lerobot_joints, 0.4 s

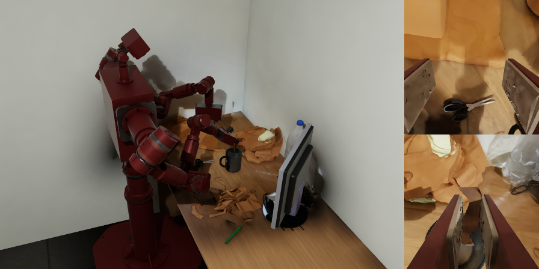R joints 133 -105 -128 -85 -18 85 27, 503 -49 183, 81 2 -58, 12 -98 14, 11. L joints 34 103 -50 -68 -29 117 -108, 456 185 127, 0 0 -100, 86 -51 0, 51. Camera -256 -1452 1305, 31 76 -56, 93 -38 0
{"right_j1.pos": 132.9, "right_j2.pos": -105.1, "right_j3.pos": -127.7, "right_j4.pos": -85.1, "right_j5.pos": -18.0, "right_j6.pos": 84.7, "right_j7.pos": 27.1, "right_grip.pos": 15, "left_j1.pos": 34.4, "left_j2.pos": 102.7, "left_j3.pos": -50.3, "left_j4.pos": -68.1, "left_j5.pos": -29.1, "left_j6.pos": 116.9, "left_j7.pos": -107.7, "left_grip.pos": 70}

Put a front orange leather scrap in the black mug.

{"right_j1.pos": 131.1, "right_j2.pos": -103.6, "right_j3.pos": -133.0, "right_j4.pos": -75.4, "right_j5.pos": -19.7, "right_j6.pos": 74.4, "right_j7.pos": 36.3, "right_grip.pos": 0, "left_j1.pos": 34.4, "left_j2.pos": 102.7, "left_j3.pos": -50.3, "left_j4.pos": -68.1, "left_j5.pos": -29.1, "left_j6.pos": 116.9, "left_j7.pos": -107.7, "left_grip.pos": 70}
